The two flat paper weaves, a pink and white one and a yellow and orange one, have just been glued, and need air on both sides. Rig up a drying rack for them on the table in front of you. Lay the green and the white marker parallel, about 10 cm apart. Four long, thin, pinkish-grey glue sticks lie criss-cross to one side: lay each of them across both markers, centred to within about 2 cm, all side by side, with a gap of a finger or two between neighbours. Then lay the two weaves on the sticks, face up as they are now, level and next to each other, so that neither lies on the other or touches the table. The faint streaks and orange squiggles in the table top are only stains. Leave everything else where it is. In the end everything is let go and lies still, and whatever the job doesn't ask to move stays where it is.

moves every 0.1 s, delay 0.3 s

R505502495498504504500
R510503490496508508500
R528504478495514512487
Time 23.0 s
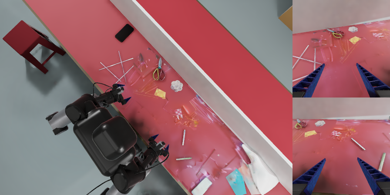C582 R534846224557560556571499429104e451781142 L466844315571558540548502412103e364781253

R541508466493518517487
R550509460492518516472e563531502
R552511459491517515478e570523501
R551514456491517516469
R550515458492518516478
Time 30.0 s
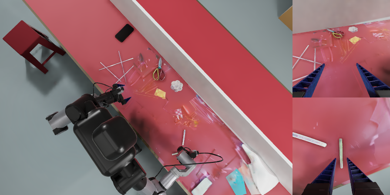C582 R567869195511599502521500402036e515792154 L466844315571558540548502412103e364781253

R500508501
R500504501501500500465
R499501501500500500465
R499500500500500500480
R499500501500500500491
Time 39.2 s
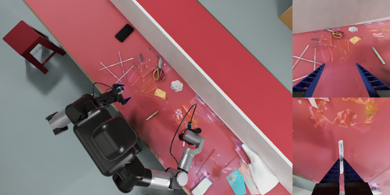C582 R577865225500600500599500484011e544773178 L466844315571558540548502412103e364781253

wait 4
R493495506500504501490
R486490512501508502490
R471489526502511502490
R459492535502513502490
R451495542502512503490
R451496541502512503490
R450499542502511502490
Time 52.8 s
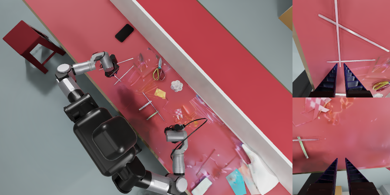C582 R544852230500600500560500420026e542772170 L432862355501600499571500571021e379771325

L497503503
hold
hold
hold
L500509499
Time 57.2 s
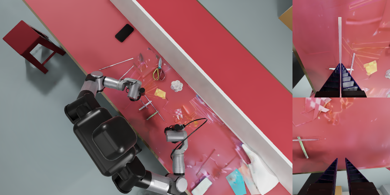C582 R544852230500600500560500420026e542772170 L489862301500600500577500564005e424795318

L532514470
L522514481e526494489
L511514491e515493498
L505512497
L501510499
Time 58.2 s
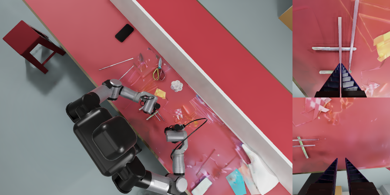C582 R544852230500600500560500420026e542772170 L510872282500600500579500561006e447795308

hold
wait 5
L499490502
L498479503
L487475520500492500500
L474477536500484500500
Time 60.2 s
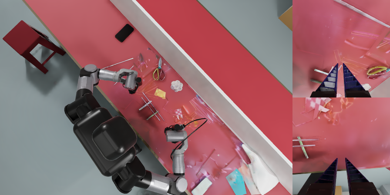C582 R544852230500600500560500420026e542772170 L476859327501600500535499594017e409783330

L460503551500482501500
L460504552500481501500
L460505551500481500500e483496496
L459506552500481500500e488499495
L461510548499480500500
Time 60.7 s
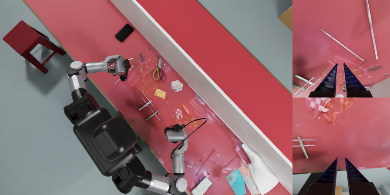C582 R544852230500600500560500420026e542772170 L456860353500600500504500600021e395776332

L463511546500479501500
L472512533500483501500
L483513521500488500500
L493509509499494500500
L498503503
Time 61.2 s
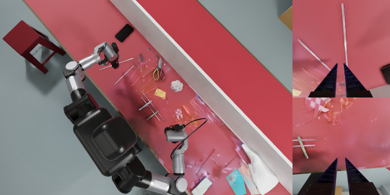C582 R544852230500600500560500420026e542772170 L439864375499600500474500597021e391775331

hold
L499501498
L500501498
L500501498
hold
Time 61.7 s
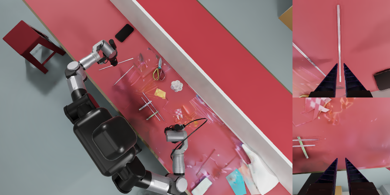C582 R544852230500600500560500420026e542772170 L436867379499600500466500594021e394776331

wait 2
L500508499
L500516498
L500517498
L500514499501499499500
L500510501
L498508500
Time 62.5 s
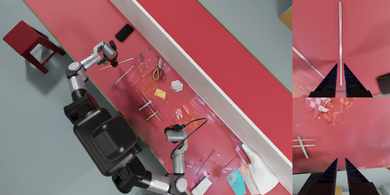C582 R544852230500600500560500420026e542772170 L436872378499600499466501594021e395778331

L500503501500500500479
L501501501500501500479
L501500501500501500492
L500500500500500500495
L500500500500500500495
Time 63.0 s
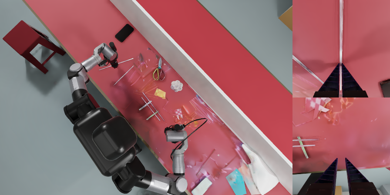C582 R544852230500600500560500420026e542772170 L436875378500600500466500594006e395779330

L500500500500500500495
L500493500
L500485500
L499477502
L500475502
L500484502
L500495502
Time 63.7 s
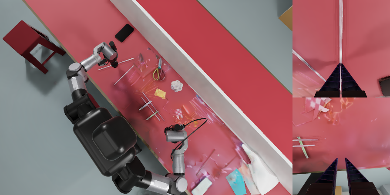C582 R544852230500600500560500420026e542772170 L436870378500600499466501594006e394778330

hold
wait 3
L504494493500506500495
L509489486500512500495
L522489469500518500495
L531491454500522500495
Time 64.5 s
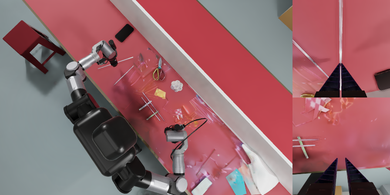C582 R544852230500600500560500420026e542772170 L437865377500600500469500595006e392775331

L536493445500522500495
L537494444500521500495
L540496442500521499495
L540497443500520499495e519521494
L539498443499519500495e525523493
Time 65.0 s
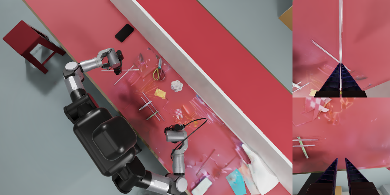C582 R544852230500600500560500420026e542772170 L451861355499600500504500600006e392777330

L540498443499519499495
L540499445500519499495
L539501443500518500495
L539502443500518499495
L538502444500518499495
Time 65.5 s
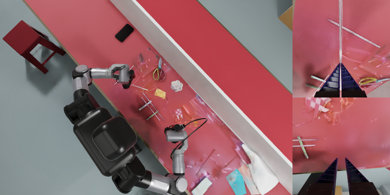C582 R544852230500600500560500420026e542772170 L471860326499600500538500592006e405786327

L537504445500518500495
L538505445500518500495e551506485
L536508447500517500495e550503483
L536511449500517500495
L527513461500512500495
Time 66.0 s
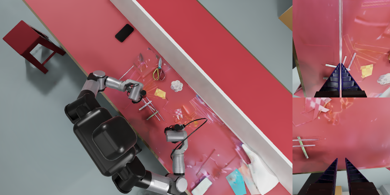C582 R544852230500600500560500420026e542772170 L491862296500600500566500575006e427794320

L520514473500507500495
L510514486
L505513493
L501510499e504497502
L500507499e504496504
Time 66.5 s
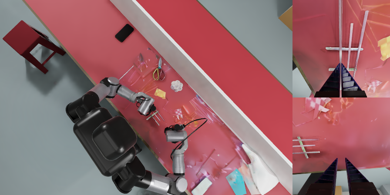C582 R544852230500600500560500420026e542772170 L503868279500600499578501562006e443795311

L501503502501500500514
L500501501501499500513
L500501500500500500509
hold
hold
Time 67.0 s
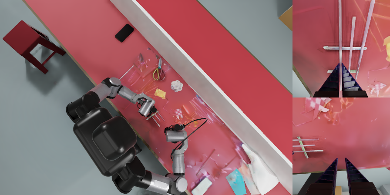C582 R544852230500600500560500420026e542772170 L504872278500600500578500562017e445794310

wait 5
L499489501
L498478502
L489474521501487499500
L478476538501474499500
L468484549500470500500
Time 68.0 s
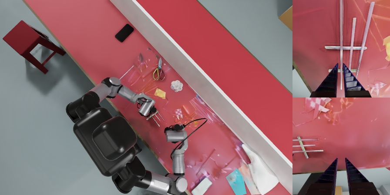C582 R544852230500600500560500420026e542772170 L503869278499600499579501562017e444794312

L466488549499470500500e455490528
L463493552500470500500e453487526
L465495553501471500500
L464499552500470500500
L465500553500470500500
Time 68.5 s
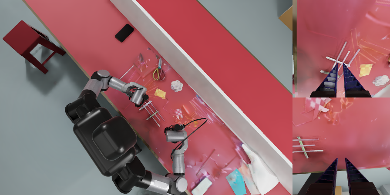C582 R544852230500600500560500420026e542772170 L488859302500600500536500593017e425790324

L463502553500470500500
L464503554501469500500
L462505554501468501505
L463507554500468501505
L466510549500468501500
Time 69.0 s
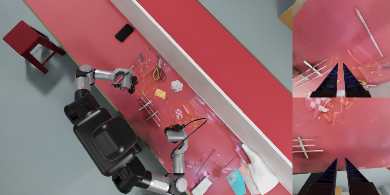C582 R544852230500600500560500420026e542772170 L470860329501600500480500598017e403784329

L468512545500469500500
L478513530500478500500e493506492
L486512519501485501500e499509492
L495507505500493500500
L498502502
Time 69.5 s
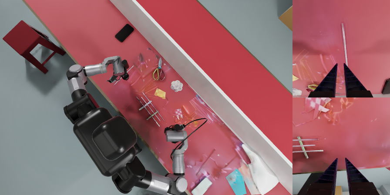C582 R544852230500600500560500420026e542772170 L455864351500600500436500576022e393781327

hold
hold
L499508498
L497516497
L495518495
L497515497
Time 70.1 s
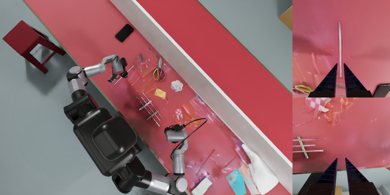C582 R544852230500600500560500420026e542772170 L453867354500600501429500570022e393783325

L498511498
L499508499
L499504500499499500478
L500501500499499500478
L501499501500500500491
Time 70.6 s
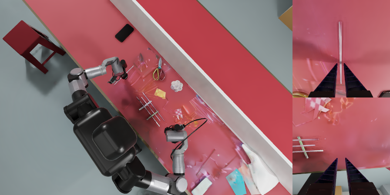C582 R544852230500600500560500420026e542772170 L452875353500600501428500570022e393786323

L501499500500500500495
L500500500500500500495
L500500500500500500495
L500493500
L500485500
L499478501
L499475501
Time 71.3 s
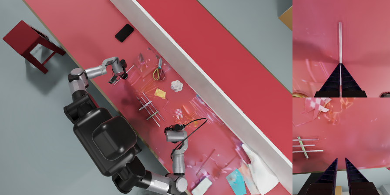C582 R544852230500600500560500420026e542772170 L452874353500600500428500569006e393786324

L500485501
L500496501
hold
hold
L501496496500507501495
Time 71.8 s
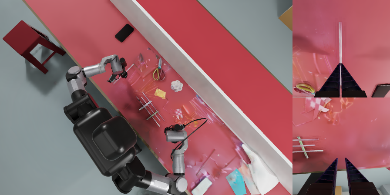C582 R544852230500600500560500420026e542772170 L452866353500600500428500569006e391782326

L503492492500514501495
L515489477500524500495
L522489462500532500495
L530491450500535499495
L532492446500535499495
L535495441499536499495
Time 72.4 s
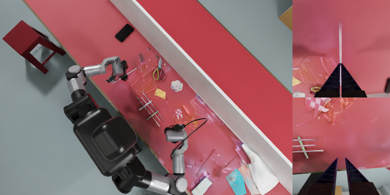C582 R544852230500600500560500420026e542772170 L456863346499600500449500586006e393782327

L536497441500536500495e536517497
L536499439500535500495e542518494
L537500438499534499495
L535503440500533499495
L535505441500533500495
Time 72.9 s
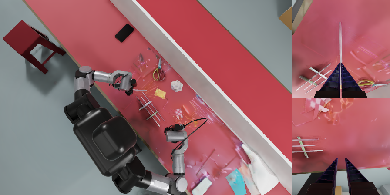C582 R544852230500600500560500420026e542772170 L472860317499600500512500599006e407787326

L534508441500533501495
L534511444500532500495
L525515456500523500495
L519517469501515500495
L510516484501508500495e518498492
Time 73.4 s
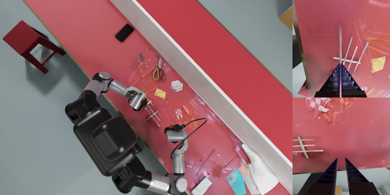C582 R544852230500600500560500420026e542772170 L493864282499600499572501569006e433794318

L505514493e509497498
L501511501
L500508500
L500504500500500500514
L499502499500500500513
